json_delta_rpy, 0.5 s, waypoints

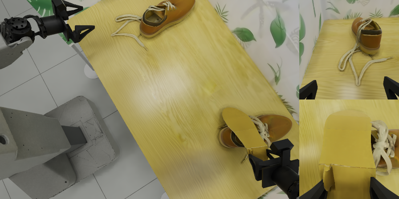R 703 -451 140, 14 48 -87, 96 -29 -1, 54. L 446 250 145, 93 1 -37, 1 -100 0, 89. Base. Camera 437 -222 753, 9 16 -98, 86 -50 0

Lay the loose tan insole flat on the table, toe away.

{"right": {"position": {"x": 5.9, "y": 13.6, "z": 34.2}, "rotation": {"roll": 4.3, "pitch": -1.6, "yaw": 0.1}, "grip": 0.54}}
